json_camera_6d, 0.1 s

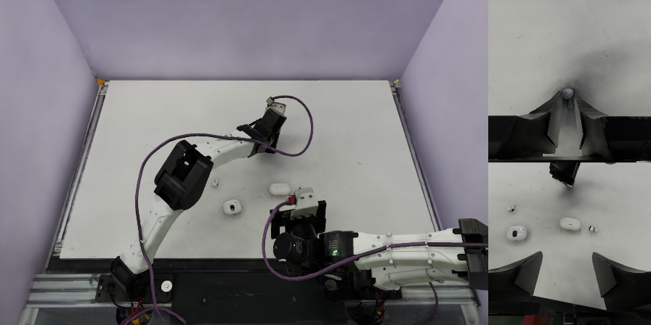R 125 132 876, -15 -60 78, 98 -16 6, 80. L 81 -65 1124, 21 -20 96, 95 26 -16, 18. Camera 949, -1 -52 -86
{"right": {"position": [0.125, 0.132, 0.876], "rotation": [-0.092, -0.781, -0.618, 0.984, -0.164, 0.062], "gripper": 0.080}, "left": {"position": [0.081, -0.065, 1.124], "rotation": [0.214, -0.946, -0.243, 0.953, 0.257, -0.160], "gripper": 0.018}}

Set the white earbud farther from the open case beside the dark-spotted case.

{"right": {"position": [0.124, 0.132, 0.876], "rotation": [-0.091, -0.781, -0.618, 0.984, -0.164, 0.062], "gripper": 0.080}, "left": {"position": [0.081, -0.071, 1.115], "rotation": [0.209, -0.946, -0.246, 0.953, 0.253, -0.164], "gripper": 0.011}}
